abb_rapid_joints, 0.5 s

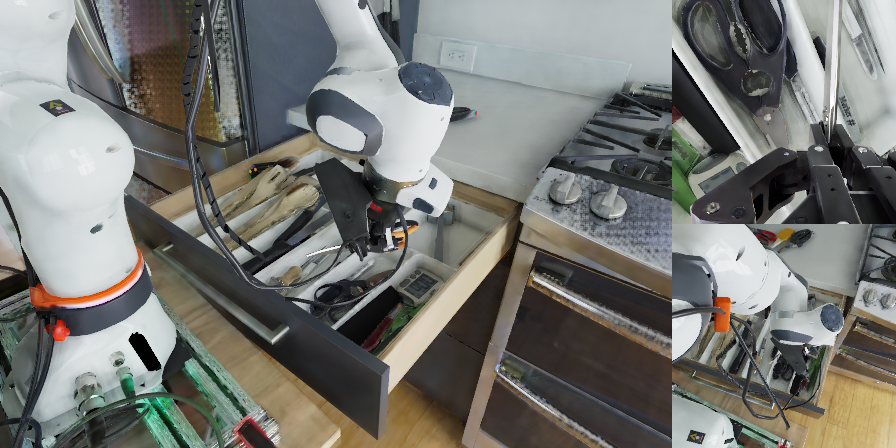R joints 7 9 -29 -149 50 145 -43, 393 -114 -56, 11 34 -93, 39 85 36, 12. Camera -63 -514 412, 56 59 -57, 72 -70 -2
MoveAbsJ [7.0,8.7,-28.5,-148.9,50.0,145.4,-42.6], vmax, fine, tool0;
g_MoveTo 11.6;

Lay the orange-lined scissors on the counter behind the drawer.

MoveAbsJ [10.1,-3.3,-27.0,-141.2,16.6,139.9,-18.5], vmax, fine, tool0;
g_MoveTo 0.0;
